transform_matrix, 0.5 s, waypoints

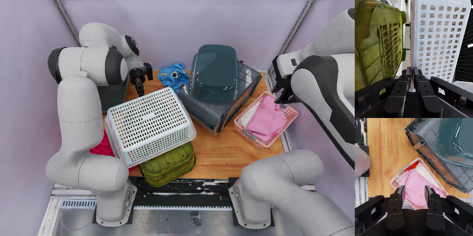R 256 -331 404, 16 6 -98, 98 7 17, 34. L 364 189 226, -95 -29 -8, -7 -6 100, 5. Camera -161 10 953, 50 2 -86, 1 -100 -1
right matrix: -0.080 0.983 0.165 0.256 0.996 0.072 0.055 -0.331 0.042 0.169 -0.985 0.404; gripper: 0.034
left matrix: 0.294 -0.068 -0.953 0.364 -0.955 -0.062 -0.290 0.189 -0.039 0.996 -0.083 0.226; gripper: 0.005

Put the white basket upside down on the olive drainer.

left matrix: 0.323 -0.056 -0.945 0.372 -0.946 -0.033 -0.321 0.177 -0.013 0.998 -0.063 0.217; gripper: 0.000
